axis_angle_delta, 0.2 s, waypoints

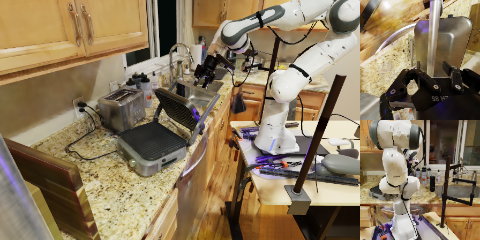R 373 -109 296, 43 26 -86, 66 56 50, 60. Camera 455 896 639, 2 -88 -48, -100 -2 0

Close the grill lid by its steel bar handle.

position: 0.8 0.6 -1.8; rotation: -0.10 -0.31 0.94 1.1; gripper: 2.1
